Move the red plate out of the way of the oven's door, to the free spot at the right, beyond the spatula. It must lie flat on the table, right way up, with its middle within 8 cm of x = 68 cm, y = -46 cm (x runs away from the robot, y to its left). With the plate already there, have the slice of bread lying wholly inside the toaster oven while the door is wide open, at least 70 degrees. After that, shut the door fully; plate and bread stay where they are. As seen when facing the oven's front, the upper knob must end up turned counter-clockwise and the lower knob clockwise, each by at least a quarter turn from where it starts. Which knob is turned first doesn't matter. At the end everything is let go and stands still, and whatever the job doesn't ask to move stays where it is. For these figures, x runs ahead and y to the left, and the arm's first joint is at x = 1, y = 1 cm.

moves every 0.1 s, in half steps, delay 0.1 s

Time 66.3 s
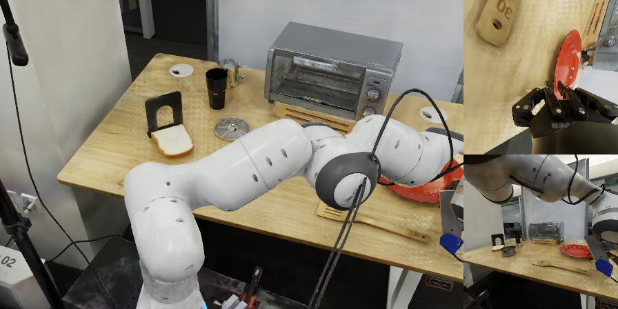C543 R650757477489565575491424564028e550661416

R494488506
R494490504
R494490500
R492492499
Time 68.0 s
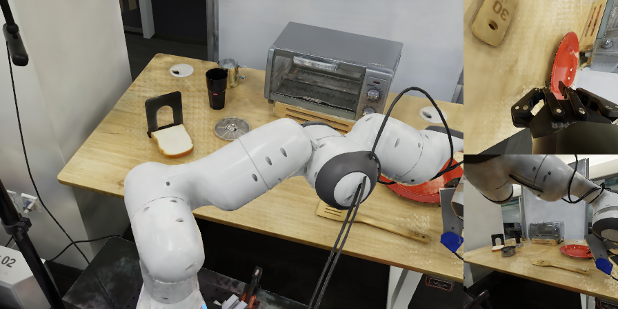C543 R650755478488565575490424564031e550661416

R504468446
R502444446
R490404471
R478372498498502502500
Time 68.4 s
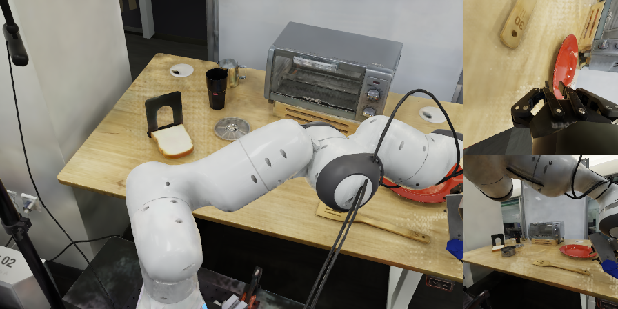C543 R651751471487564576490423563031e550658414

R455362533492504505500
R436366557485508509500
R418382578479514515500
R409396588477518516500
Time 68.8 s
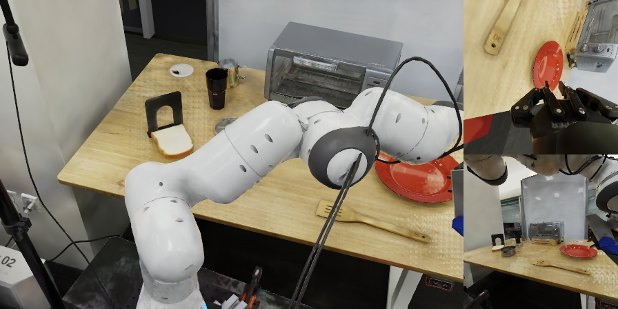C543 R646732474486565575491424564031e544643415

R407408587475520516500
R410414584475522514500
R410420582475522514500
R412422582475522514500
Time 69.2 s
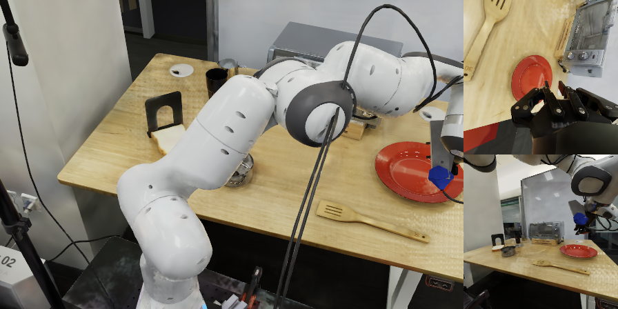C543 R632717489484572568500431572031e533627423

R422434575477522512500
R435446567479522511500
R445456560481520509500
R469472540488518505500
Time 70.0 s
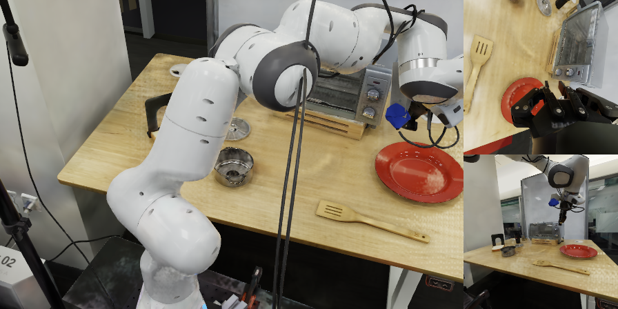C543 R611703508481580557514445582031e517614428

R468472556488516503500
R466474558488516503500
R461472563486518503500
R472476554490516501500
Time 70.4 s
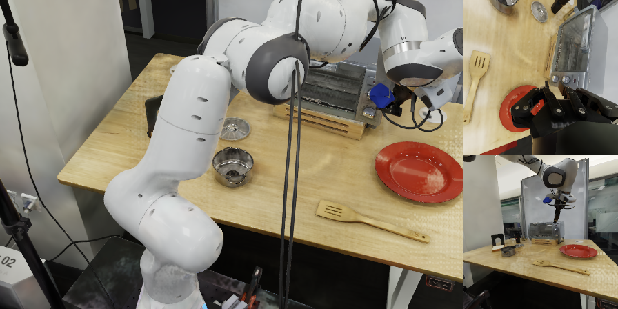C543 R603700516479582553519450585031e513613429

R470474558490516501500
R468474560490516503500
R461472567488518503500
R474476558490516501500
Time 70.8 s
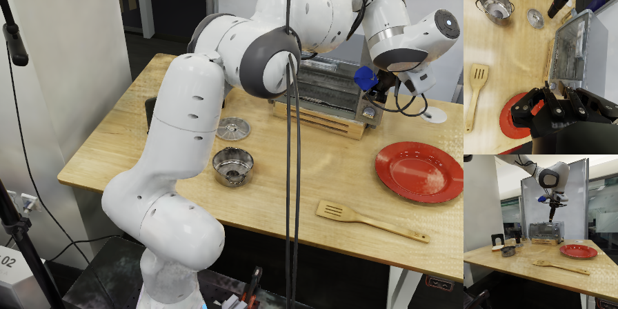C543 R593697524478585548524457587031e508611431

R471472564490514501500
R471470568490516503500
R466466578488516503500
R475470568492514503500
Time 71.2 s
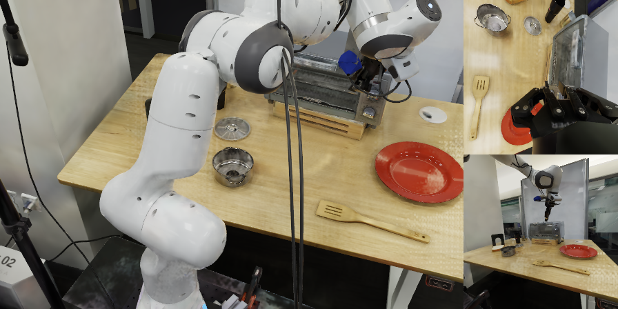C543 R586694531477587545529462588031e505611433

R469470572490514503500
R467470574490514505500
R460468581487514507500
R471474570490512505500
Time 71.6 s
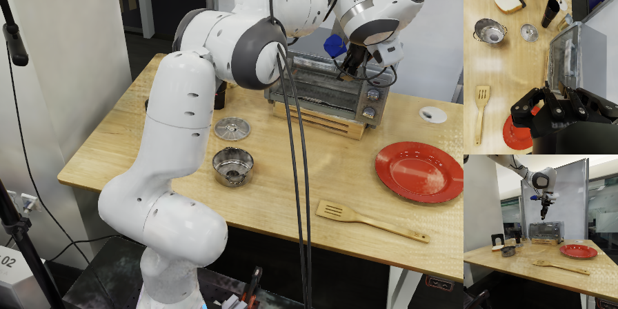C543 R579691538477588542533467588031e503611435

R476488578492512503500
R482500579492510503500
R484508581492510503500
R486510579492510501500
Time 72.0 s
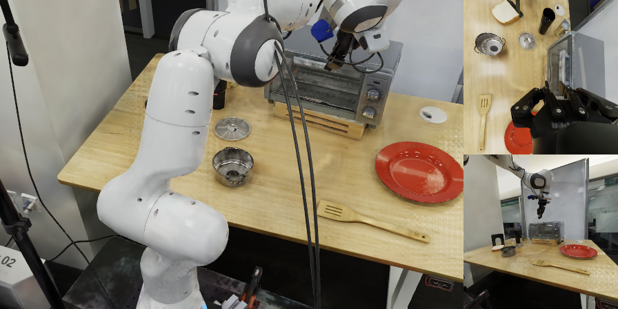C543 R572689545475589539536471589031e502612438

R495508570494510500500
R500510560496508500500
R506510555498506500500
R508512549498506500500
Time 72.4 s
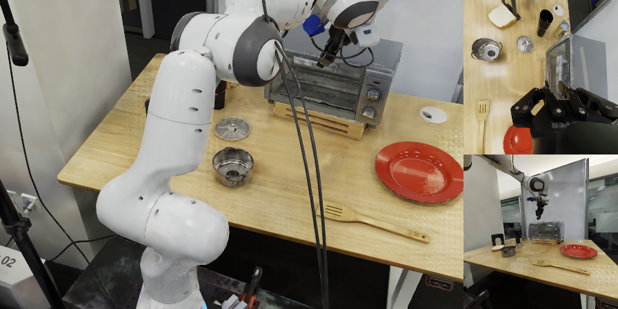C543 R568691551474589537537474589031e502615441

R511512547498506498500
R509510547498506498500
R507510547500506498500
R506510549500506498500
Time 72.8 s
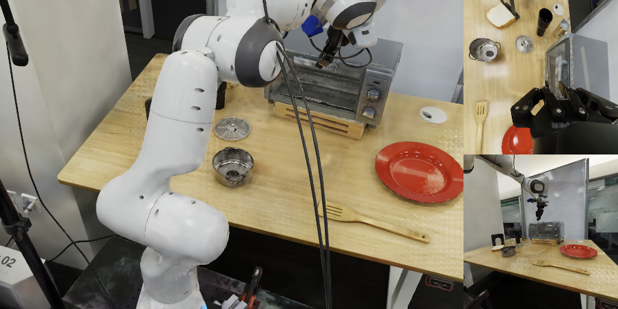C543 R567693554474590536537475589031e503617443

R507508545500506498500
R511504543500508498500
R511500539500508498500
R513498535500508498500
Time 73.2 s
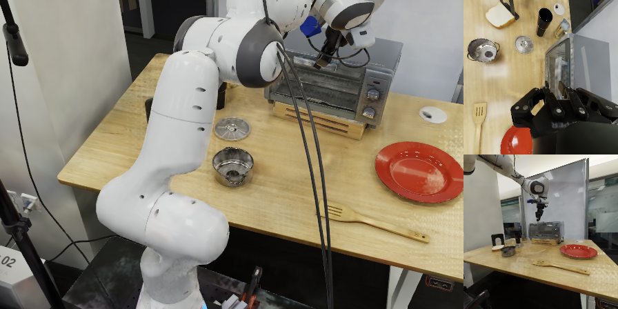C543 R567694555474590536538475589031e503618444

R511498535500506498500
R512498533500506498500
R512498531
R508496525
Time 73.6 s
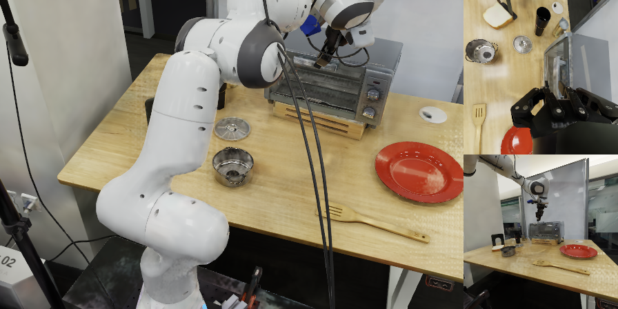C543 R567695557475590536539476589031e503619445

R507490517
R503488508
R502490502
R500494496
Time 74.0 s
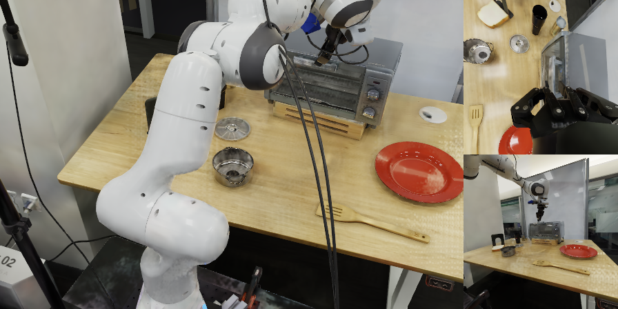C543 R569694560476590537540475588031e504621447

R498498494
R498500494
R498500494
R498500494
R498500494
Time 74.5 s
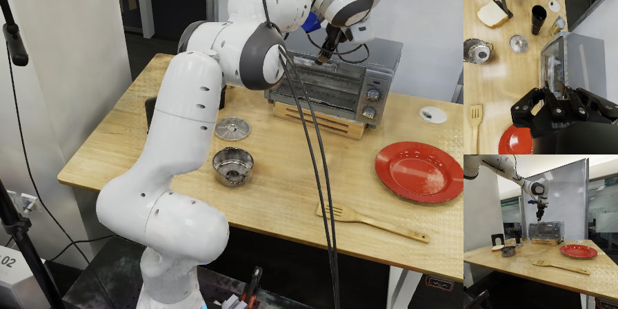C543 R569694560476590536540475588031e504621447

R498500496
R496500498
R496500498
R496500498
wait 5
R498496500
R498496500
R494510506
R491524511504500500500
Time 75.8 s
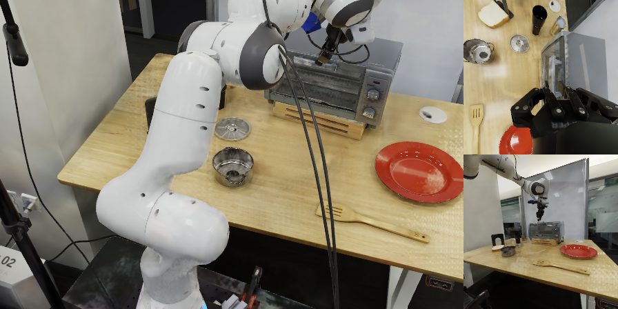C543 R569694559476590536540475588031e504621447

R491526513
R493530518
R497526520
R499524520
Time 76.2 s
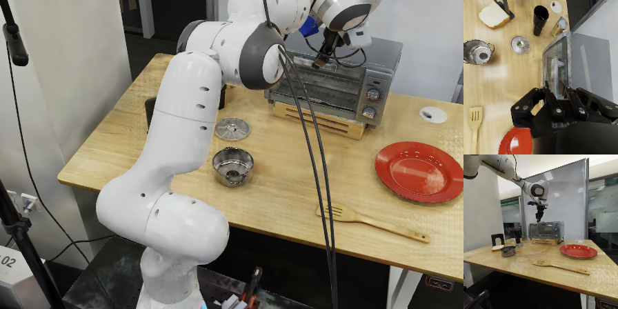C543 R566698560474590536540476588031e504621447

R503520520
R503524518
R503528518
R501534520
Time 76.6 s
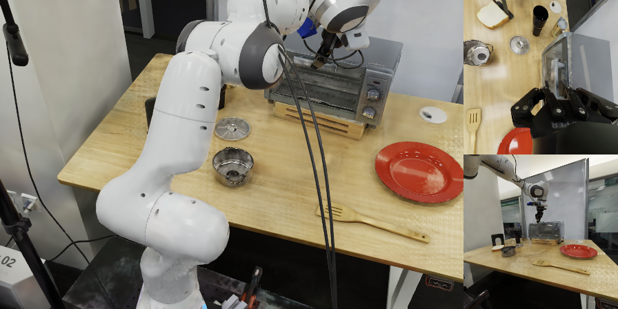C543 R566698560475589537540475588031e503621447

R501536520
R503536518
R503534516
R505532514
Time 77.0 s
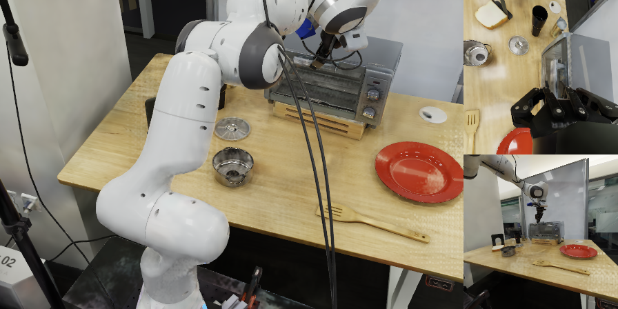C543 R565699561475589537540474588031e503621447

R507524515
R509518515
R509512515
R507506511
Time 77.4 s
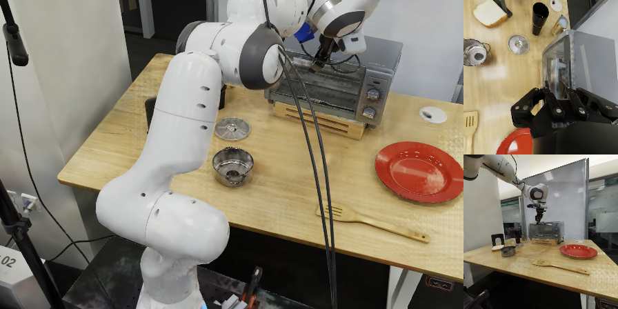C543 R565702562475589537540475588031e503622448

R505500508
R506494506
R504494504
R504494504
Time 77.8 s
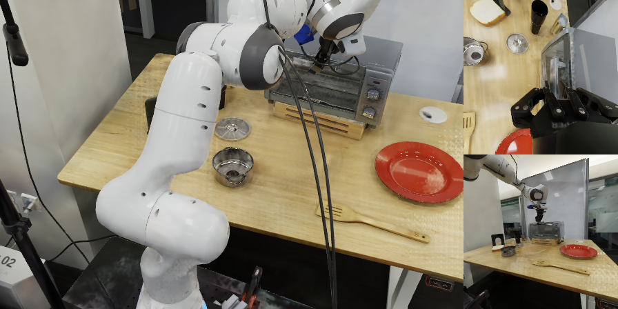C543 R566703563476589538540474588031e503623449

R502498502
hold
hold
R492506475502500500494
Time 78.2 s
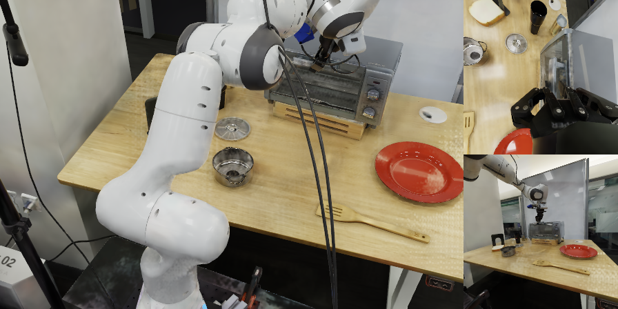C543 R566703563476589538540473588031e503623449

R481510453504500498494
R471516428506500496494
R457520407508500497500
R445522396514498495500
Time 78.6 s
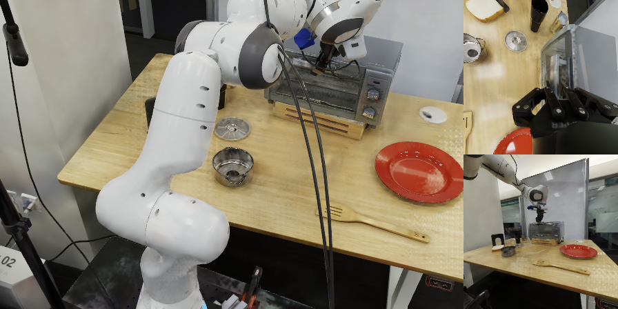C543 R566705561478589540540471587025e502621447

R438526391521498491500
R437530395525498490500
R435532399527498488500
R437534405527498488500
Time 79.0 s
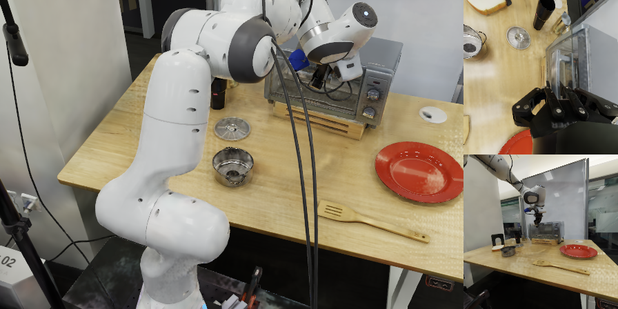C543 R563710551481585550538459583025e498612440

R442534410527498488500
R448536416527498486500
R454536420527498486500
R457536429527498484500
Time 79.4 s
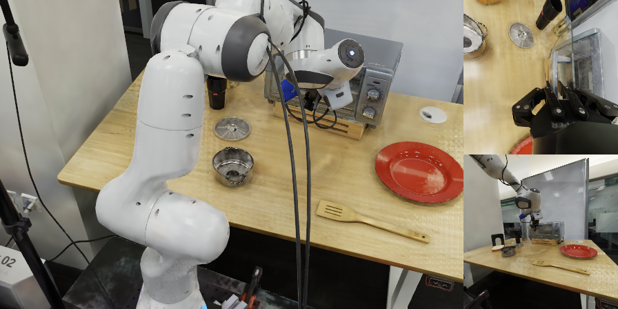C543 R558718542487576564535444575025e495607434

R461536433527498484500
R464540437527498484500
R466542441527498484500
R468548446527498484500
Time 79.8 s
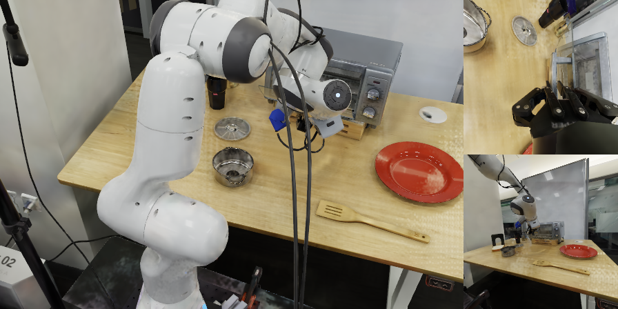C543 R555726536492568573532432566025e496606432

R469554452525496486500
R473554462521496489500
R478552470517496491500
R482546477515496493500
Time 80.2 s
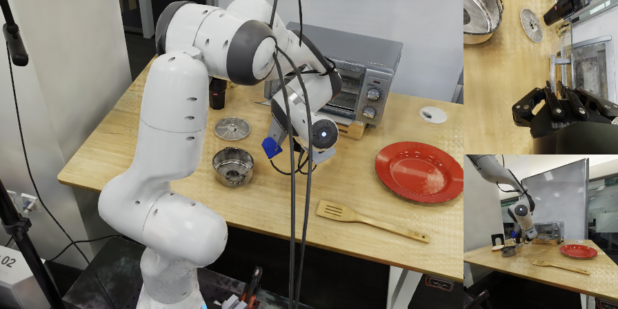C543 R553736530497559581527423557025e498608433

R481542483514496495500
R483540485514496495500
R483538485512496495500
R485540487512496495500
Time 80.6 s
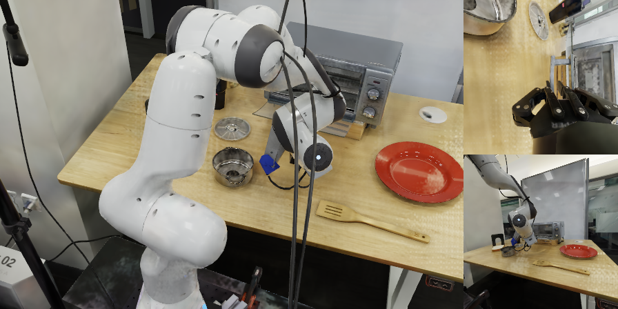C543 R552743529498555584525419553025e501611436

R487540487512498495500
R487536485512498497500
R487534483512498497500
R486516467508498497500
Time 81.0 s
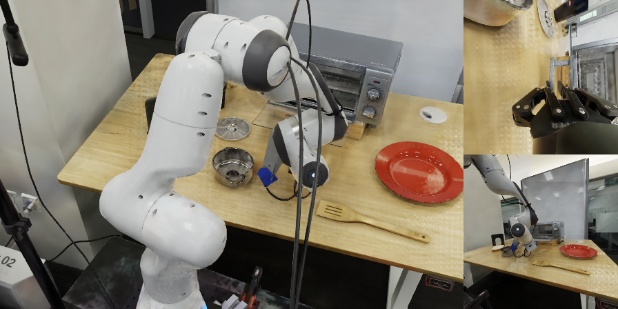C543 R551751528499550586523416549025e505615440

R484498451506498498500
R481470436502498500500
R475446428498498502500
R467420431494498504500
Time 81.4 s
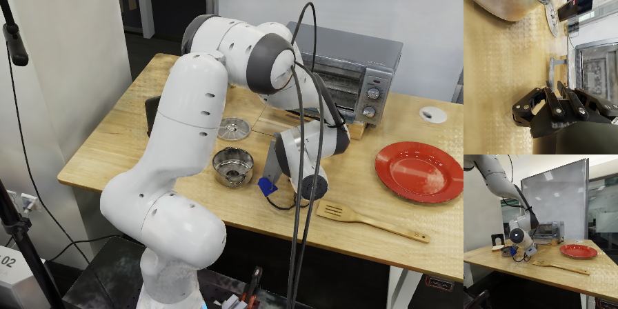C543 R552754523499549587522415548025e506616440

R460400437489496507500
R462416449491498507500
R465436461494498506500
R466464467496498506500
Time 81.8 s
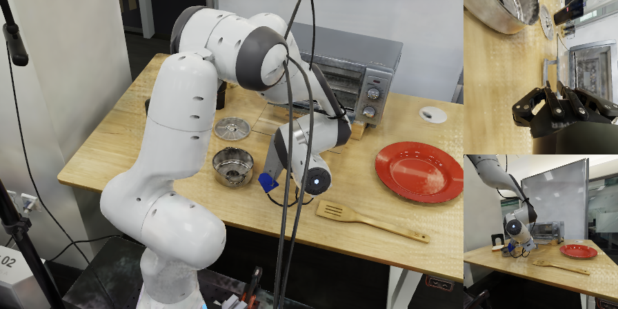C543 R551743518499551586522416550025e502609433

R468484472494496506500
R470494474494496506500
R474494478494496506500
R479490482
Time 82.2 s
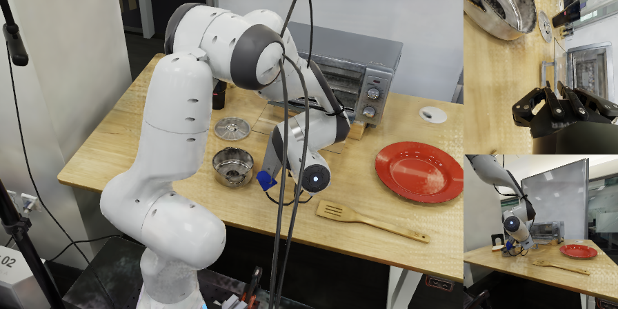C543 R549743516498552585523417551025e501607430

R485486489
R490488495
R494494500
R498500502
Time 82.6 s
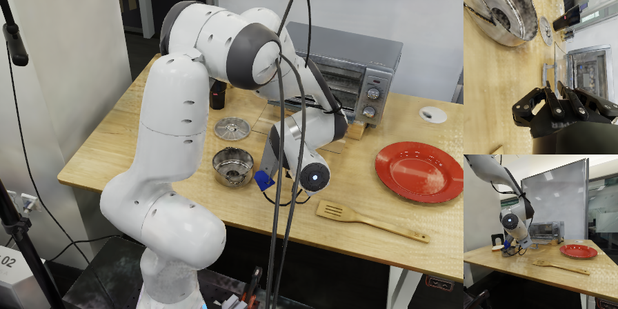C543 R547741514497553585524418552025e499605428

R500504502
R502506502
R504506502
R504506502
R504506502
R504506502
R504506502
R504506502
R504504502
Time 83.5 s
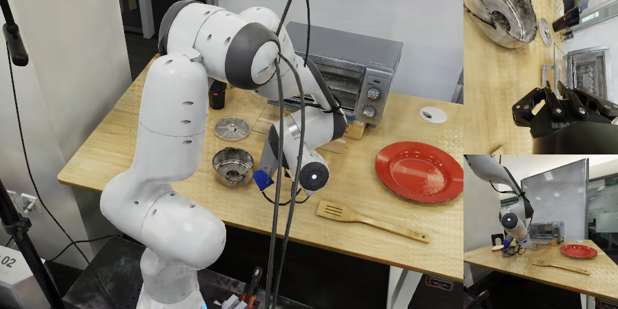C543 R547741514497553585524418552025e499605428

R504504502
R504502504
R504500504
R504500504
